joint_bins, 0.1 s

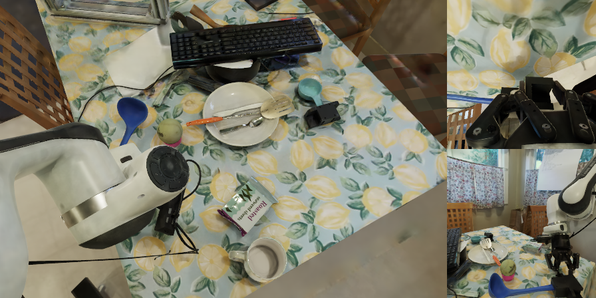R joints -32 26 37 -133 18 138 -131, 439 137 52, -26 45 -86, -86 -52 -1, 46. Camera 462 -176 717, 34 29 -89, 66 -75 0

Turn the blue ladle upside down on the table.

128 128 128 128 128 128 128 16
